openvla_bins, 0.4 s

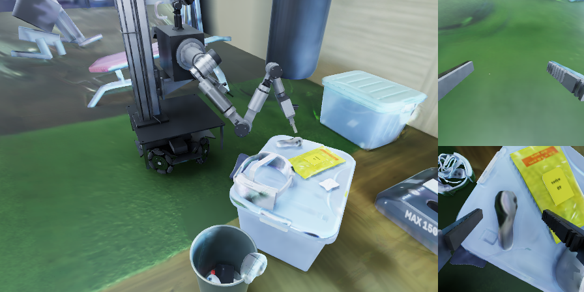R 363 -94 1287, 43 80 41, -1 46 -89, 74. L 88 -440 2214, 68 36 64, 40 54 -74, 92. Base. Camera 1104, 0 -83 -56

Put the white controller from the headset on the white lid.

128 121 123 128 128 128 207 128 128 128 128 128 128 255 128 128 128
